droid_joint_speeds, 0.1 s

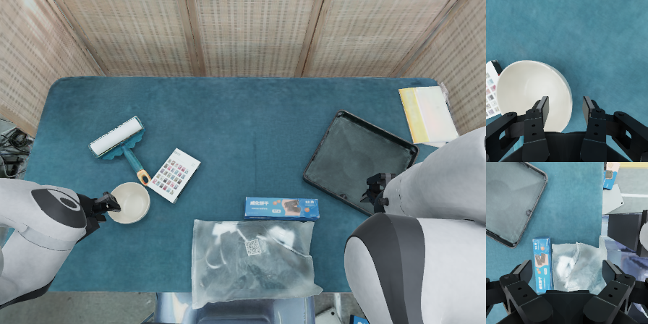R joints -1 -41 0 -154 0 113 44, 332 -253 320, 1 -1 -100, -100 -1 -1, 85. L joints -33 4 47 -157 -50 159 161, 378 348 76, 15 -20 -97, -55 80 -25, 42. Camera 226 -19 863, 37 1 -93, 4 -100 1

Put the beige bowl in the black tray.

[0.00, 0.00, 0.00, 0.00, 0.00, 0.00, 0.00, 0.00, 0.03, 0.06, -0.07, 0.01, -0.16, 0.03, 0.08, 0.51]
